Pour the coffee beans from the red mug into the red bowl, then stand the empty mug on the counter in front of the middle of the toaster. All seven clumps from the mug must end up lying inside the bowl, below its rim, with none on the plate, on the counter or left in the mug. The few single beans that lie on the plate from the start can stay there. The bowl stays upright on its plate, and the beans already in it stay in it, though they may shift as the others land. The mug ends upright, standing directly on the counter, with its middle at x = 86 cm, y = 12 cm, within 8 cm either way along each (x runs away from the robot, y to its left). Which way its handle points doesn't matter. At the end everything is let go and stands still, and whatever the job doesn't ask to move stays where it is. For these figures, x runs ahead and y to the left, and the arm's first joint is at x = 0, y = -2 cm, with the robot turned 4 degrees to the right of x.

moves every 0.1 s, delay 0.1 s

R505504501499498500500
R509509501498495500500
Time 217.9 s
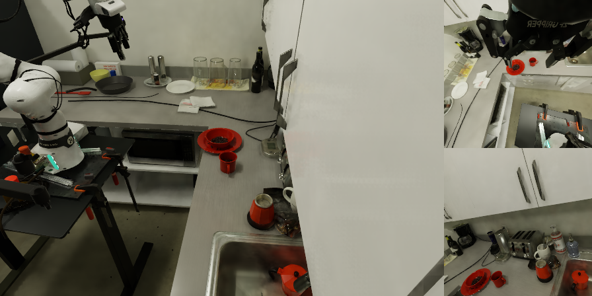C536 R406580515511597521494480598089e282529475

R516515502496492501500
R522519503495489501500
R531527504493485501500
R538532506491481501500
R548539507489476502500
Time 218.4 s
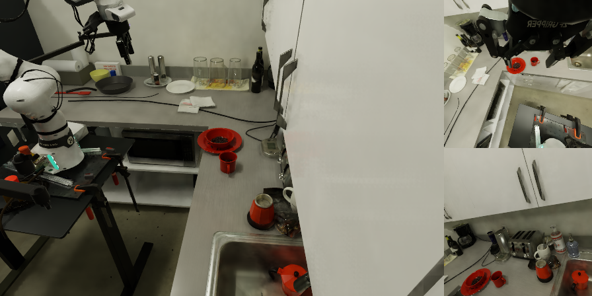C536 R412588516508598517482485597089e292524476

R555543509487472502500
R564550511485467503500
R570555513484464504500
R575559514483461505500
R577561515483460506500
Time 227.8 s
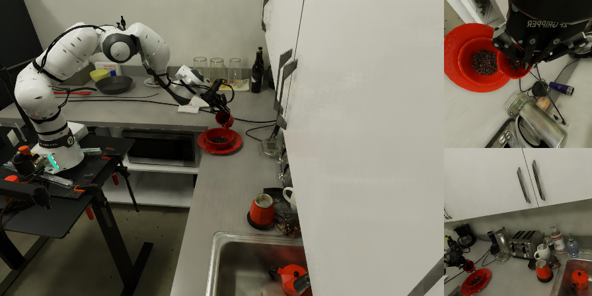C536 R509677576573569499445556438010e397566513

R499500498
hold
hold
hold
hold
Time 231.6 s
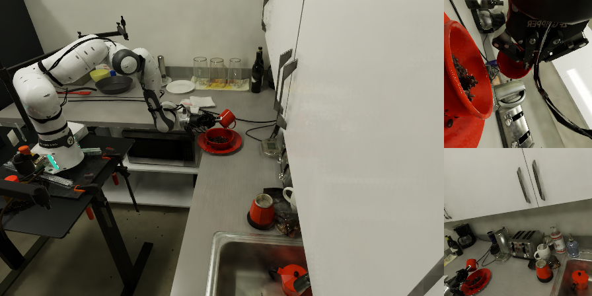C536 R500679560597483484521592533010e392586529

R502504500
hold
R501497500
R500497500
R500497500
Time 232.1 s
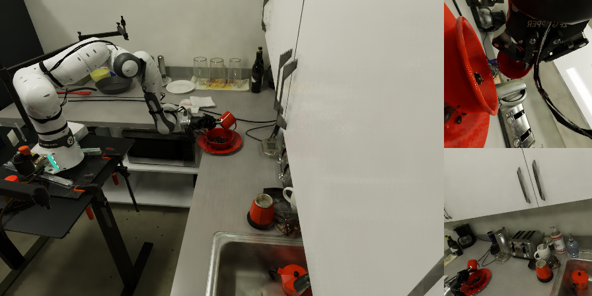C536 R501681560597483483522592533010e392589529

R499498500
R499498500
R499498500
R499498500
hold
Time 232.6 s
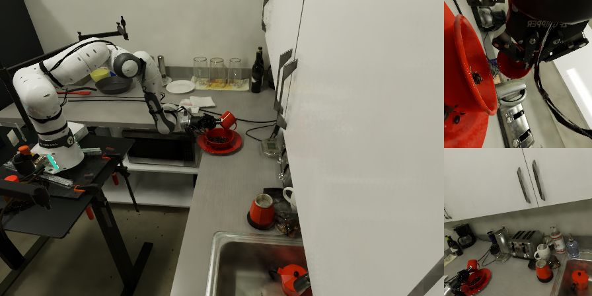C536 R501681561597483483522592532010e392588529

hold
R500498498497502503491
R501497497494504505491
R503496495489507508491
R505496494486509511491
R508496491481511517491
R510496489477513521491
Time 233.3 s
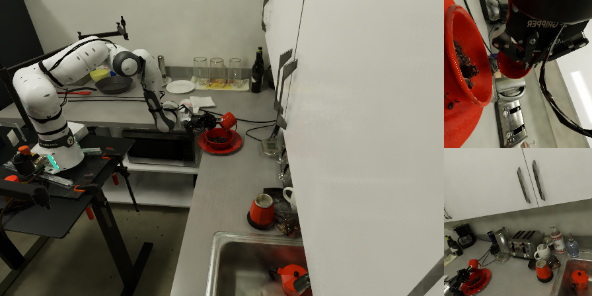C536 R501679558596486477518597518010e392586529

R514495485473515526491
R518495481470516531491
R522496477468514536491
R524498475468512539491
R526500472470508542491
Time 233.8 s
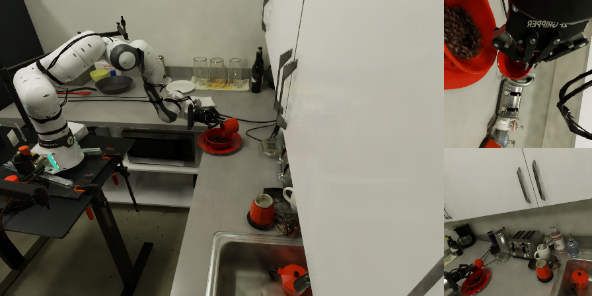C536 R507677551590508457479595475010e393579525

R527501470471505544491
R528503469474500546491
R530504468476496547491
R532506466478490547491
R534507464481485547491
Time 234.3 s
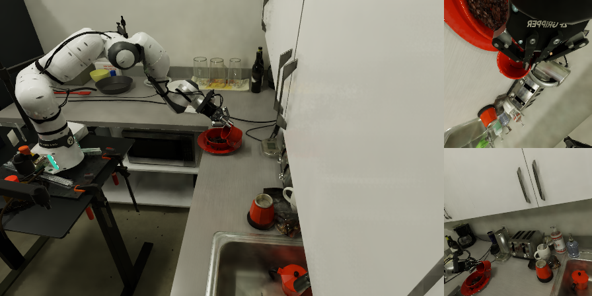C536 R516677538574538445434552446010e399573514

R536510462483479545491
R538512460486474543491
R540516458488467538491
R542519457490462534491
R541524459491460526491
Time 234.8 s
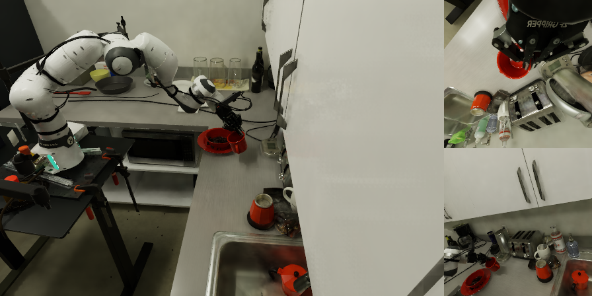C536 R527680523563563454438504421010e405573500

R540529461492459519491
R537534468493463512491
R534538474494467507491
R530539481496477502491
R528538486498484499491
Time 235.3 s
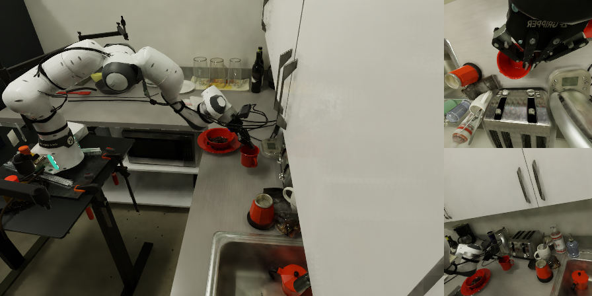C536 R539690506562575477484483403010e410581483

R524535492499491498491
R521531495500494497491
R518525498501497497491
R515521499502498497491
R513516499502498497491
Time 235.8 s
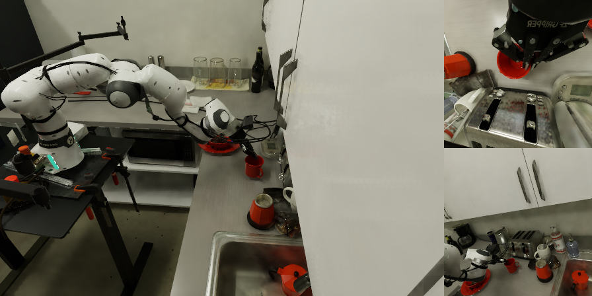C536 R542700503563575479491481402010e412593481

R511513500502499497491
R510509499502499497491
R509506499502499497491
R509503499502499497491
R508502499
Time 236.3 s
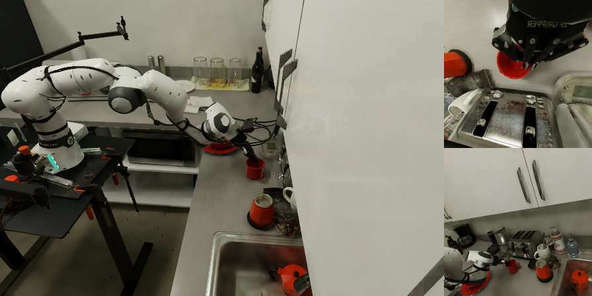C536 R544704504564574480492481402010e412598481

R507502498501499498533
R507502498501499498533
R505503498501499498532
R503504498501499499522
R501505498501500500512
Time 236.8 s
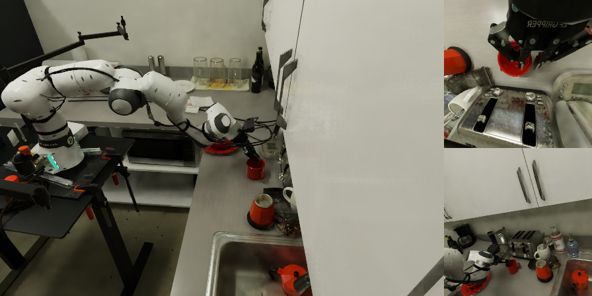C536 R545703504565573481492482402035e412600481

R500504498
hold
hold
R499498501
R499498501
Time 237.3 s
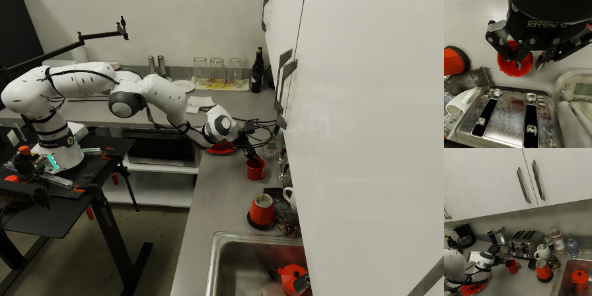C536 R546705503566573481492483402043e412602481

hold
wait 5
R494491500
R490484502
R484472503
R478463504
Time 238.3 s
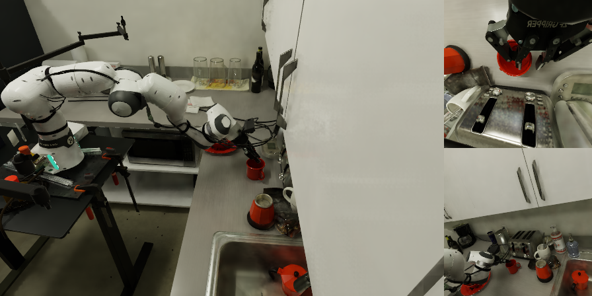C536 R545703504566573482493482402043e412599481

R472454503500501500510
R467449502500502501510
R464451499500502501537
R463455498500503502529
R466464496500503501533
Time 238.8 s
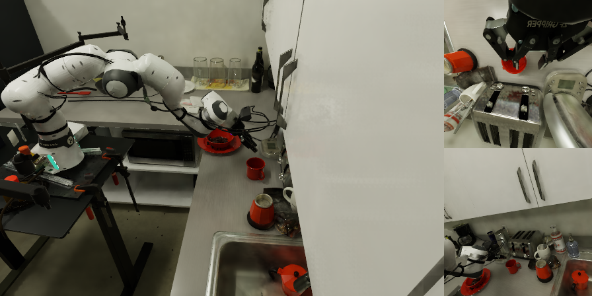C536 R540686508567573483494483402065e410580481

R470472495500503501523
R477482494499503501513
R483490494
R488495494
R491498494500503500500
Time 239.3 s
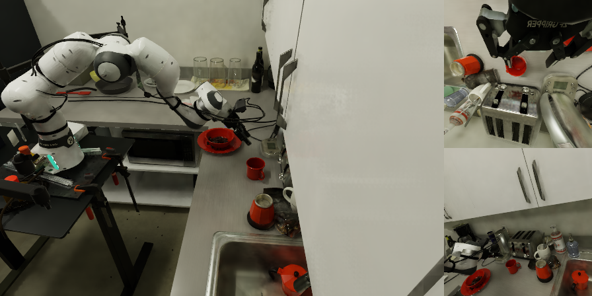C536 R534679508566573483495482402089e407569481

R493498494500503500500
R495497496
R497496499
R499496500
hold
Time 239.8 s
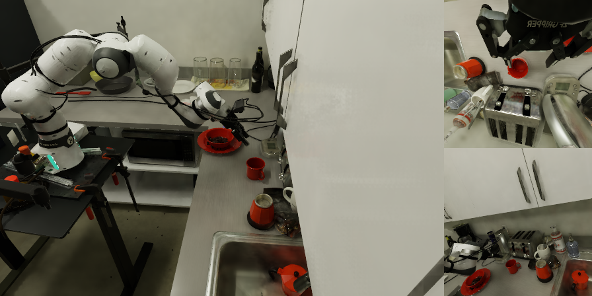C536 R532679507566573481492482402089e407567481

hold
R500502500
R500503500
R501502500
hold
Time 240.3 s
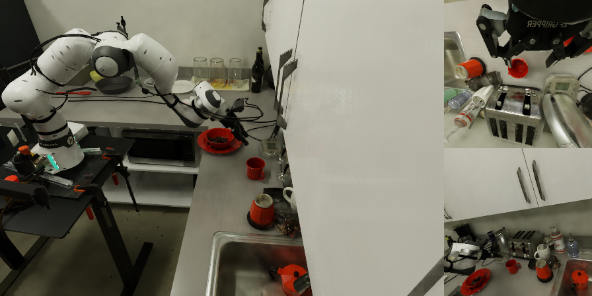C536 R532678507565573481492482402089e406566481

hold
hold
hold
hold
hold
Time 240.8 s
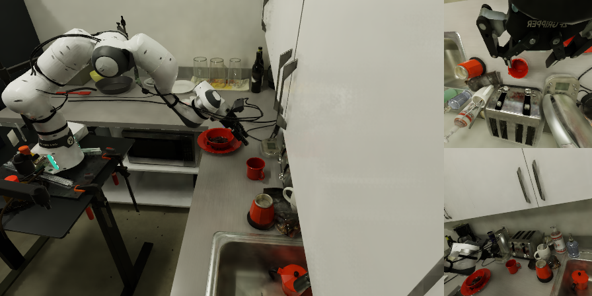C536 R532678507565573481492482402089e406566481

hold
hold
hold
hold
hold
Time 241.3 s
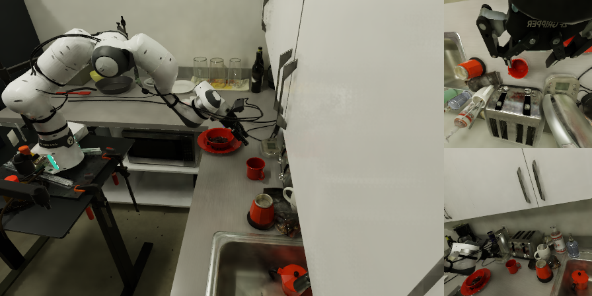C536 R532678507565573481492482402089e406566481

hold
R501501501
done
